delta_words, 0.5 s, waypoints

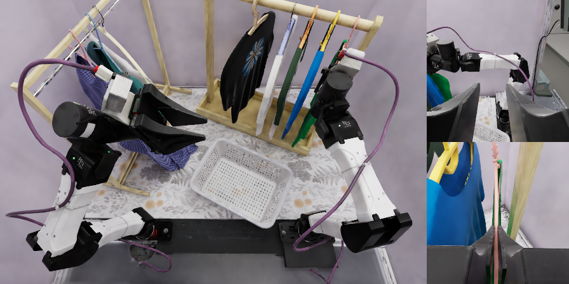R 364 520 553, 46 0 89, 89 0 -46, 4. L -32 352 248, 95 -31 -6, -6 1 -100, 35. Camera 961, -1 85 52, 100 1 0

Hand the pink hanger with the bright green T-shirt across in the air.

R up 13 near 2 ccw 1 close 4 L right 0 close 1
